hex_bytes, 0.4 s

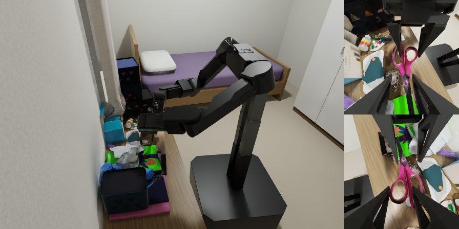R -93 806 1076, -12 74 -66, -98 1 18, 48. L -122 792 1010, 7 70 71, 99 2 -11, 45. Camera 904, 0 56 83, 100 0 0

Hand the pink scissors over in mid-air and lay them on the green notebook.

80A7FC7FC7FF8057FAA927FF7F883D7FA7FD7FA8A9
